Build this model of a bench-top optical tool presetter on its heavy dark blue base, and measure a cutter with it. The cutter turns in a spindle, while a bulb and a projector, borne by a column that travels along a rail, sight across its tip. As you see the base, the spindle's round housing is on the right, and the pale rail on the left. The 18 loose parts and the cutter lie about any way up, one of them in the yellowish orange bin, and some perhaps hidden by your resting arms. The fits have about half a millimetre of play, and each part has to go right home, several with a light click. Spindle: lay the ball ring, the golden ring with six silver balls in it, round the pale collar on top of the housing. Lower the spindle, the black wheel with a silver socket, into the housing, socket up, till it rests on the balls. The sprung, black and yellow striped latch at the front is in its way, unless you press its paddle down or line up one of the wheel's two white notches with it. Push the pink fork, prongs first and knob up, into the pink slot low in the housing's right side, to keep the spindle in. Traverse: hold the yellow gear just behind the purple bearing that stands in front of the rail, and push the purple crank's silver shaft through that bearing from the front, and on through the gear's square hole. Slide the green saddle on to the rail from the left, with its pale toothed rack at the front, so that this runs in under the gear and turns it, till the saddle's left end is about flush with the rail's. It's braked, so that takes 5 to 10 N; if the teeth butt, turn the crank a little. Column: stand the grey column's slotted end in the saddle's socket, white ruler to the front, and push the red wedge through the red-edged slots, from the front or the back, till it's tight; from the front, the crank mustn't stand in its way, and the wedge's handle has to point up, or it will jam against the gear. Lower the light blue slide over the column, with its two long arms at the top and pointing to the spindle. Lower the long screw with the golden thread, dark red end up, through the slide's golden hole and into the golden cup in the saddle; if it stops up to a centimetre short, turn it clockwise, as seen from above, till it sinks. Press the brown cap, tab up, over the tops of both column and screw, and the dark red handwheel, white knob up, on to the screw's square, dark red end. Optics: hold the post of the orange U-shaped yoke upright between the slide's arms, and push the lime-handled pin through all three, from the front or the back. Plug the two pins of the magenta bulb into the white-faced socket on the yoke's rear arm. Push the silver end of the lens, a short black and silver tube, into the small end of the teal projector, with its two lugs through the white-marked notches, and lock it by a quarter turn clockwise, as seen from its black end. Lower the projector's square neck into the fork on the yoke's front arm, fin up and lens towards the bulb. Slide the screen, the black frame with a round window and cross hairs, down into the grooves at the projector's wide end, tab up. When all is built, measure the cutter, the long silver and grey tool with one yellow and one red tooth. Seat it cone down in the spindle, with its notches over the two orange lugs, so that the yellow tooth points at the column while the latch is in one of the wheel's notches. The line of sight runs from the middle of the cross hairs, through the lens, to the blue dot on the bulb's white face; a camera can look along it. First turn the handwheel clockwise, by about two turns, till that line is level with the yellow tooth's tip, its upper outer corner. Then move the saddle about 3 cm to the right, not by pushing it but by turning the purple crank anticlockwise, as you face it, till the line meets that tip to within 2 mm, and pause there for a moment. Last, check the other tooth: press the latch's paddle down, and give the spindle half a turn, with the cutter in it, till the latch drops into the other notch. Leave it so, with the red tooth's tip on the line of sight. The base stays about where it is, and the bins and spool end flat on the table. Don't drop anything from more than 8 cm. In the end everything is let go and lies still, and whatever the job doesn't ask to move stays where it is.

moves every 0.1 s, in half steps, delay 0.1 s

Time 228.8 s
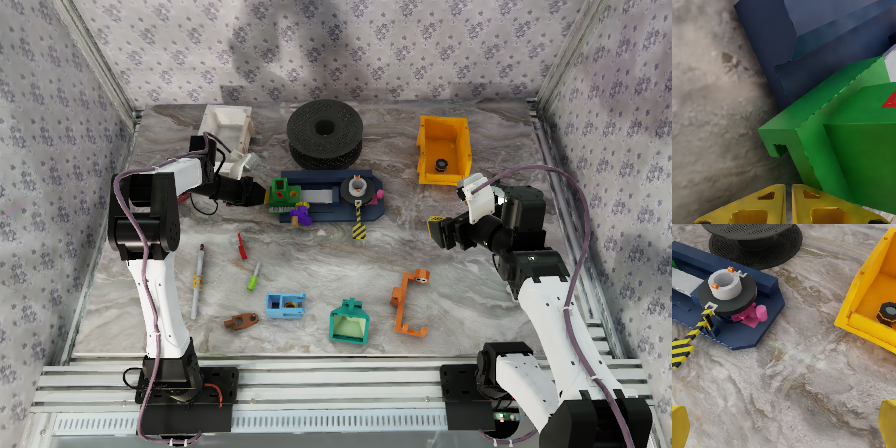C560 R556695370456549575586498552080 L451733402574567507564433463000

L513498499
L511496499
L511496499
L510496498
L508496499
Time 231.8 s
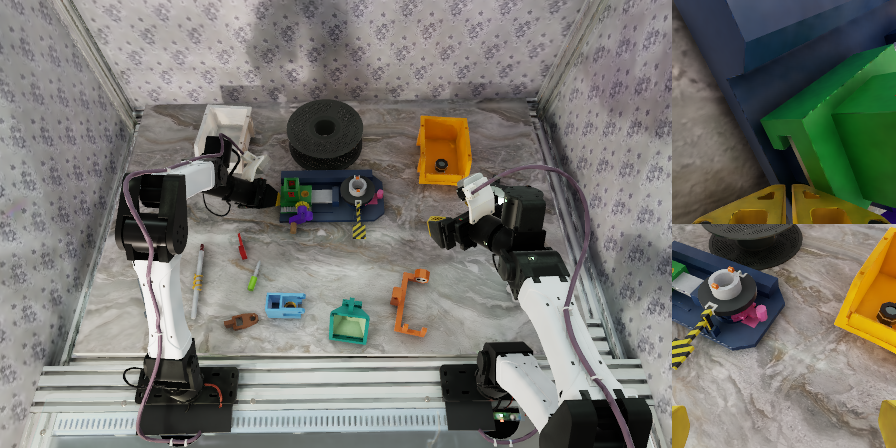C560 R556695370456549575586498552080 L458734401573568506565433464000

L503492507
L503492507
L503492507
L503492507
L501492508
L501494508
L501494506
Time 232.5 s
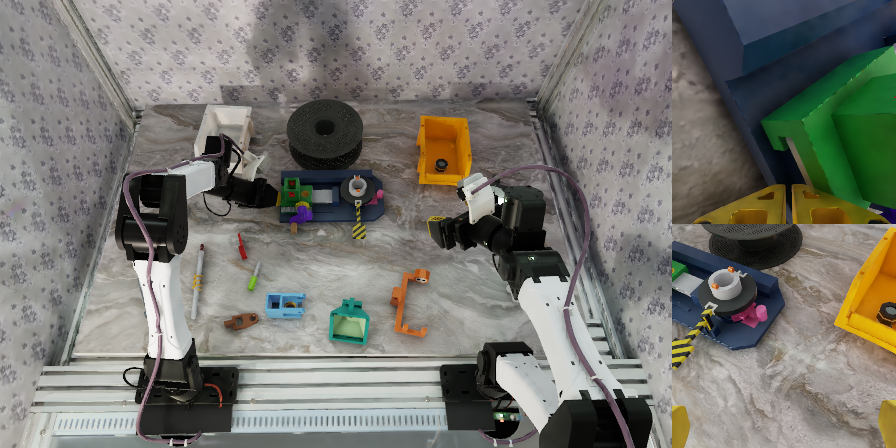C560 R556695370456549575586498552080 L459733401573568506565434463000

L500494504
L499496503
L499496503
hold
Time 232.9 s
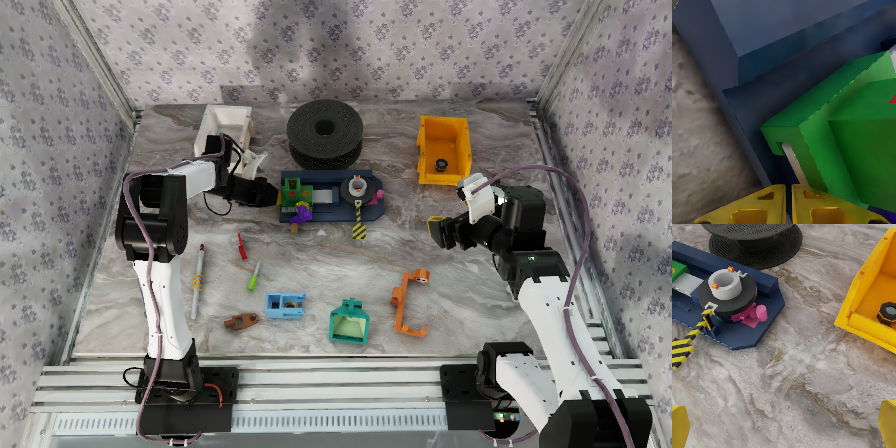C560 R556695370456549575586498552080 L459733402573568507565434463000

hold
L487498500
L474496501
L464492499
L455490498
L451480489494496505500
L447474485489490509500
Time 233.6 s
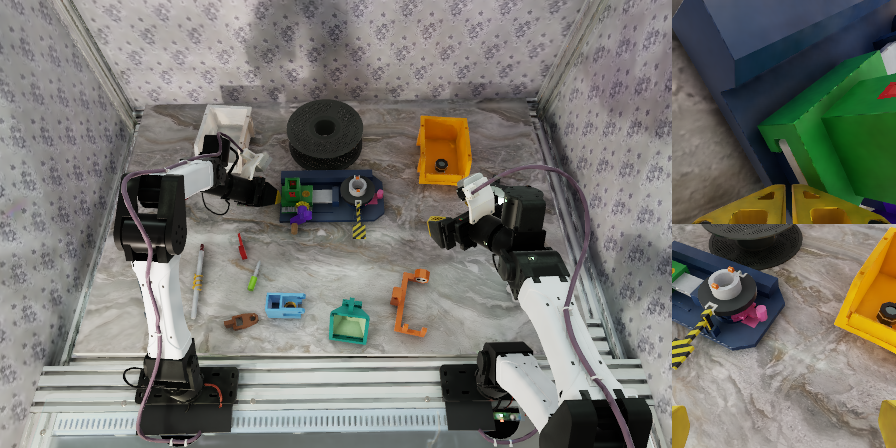C560 R556695370456549575586498552080 L457732402574567507564434461000

L438472469481484515514
L426480454475480522509
L410496438465474529511
L400514420453470532500
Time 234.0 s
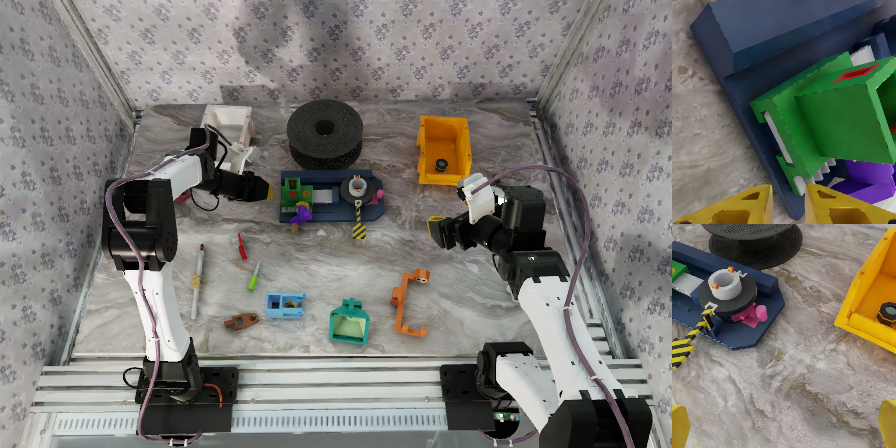C560 R556695370456549575586498552080 L451722399571570511568436464011

L418530427455474527500
L419534423452474529508
L415530415450472530508
L423526423455476527500
